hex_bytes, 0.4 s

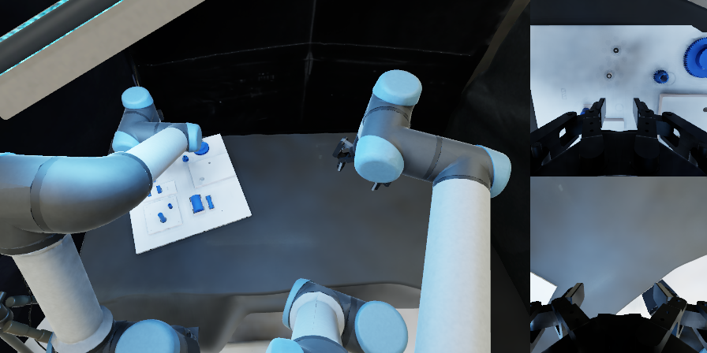R 226 668 434, -1 100 1, 80 1 -61, 85. L -356 902 659, -1 100 0, 94 1 35, 35. Camera 982, 0 84 55, 100 0 0

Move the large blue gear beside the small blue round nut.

8008008008008008000019C9BC387A8008008006ED
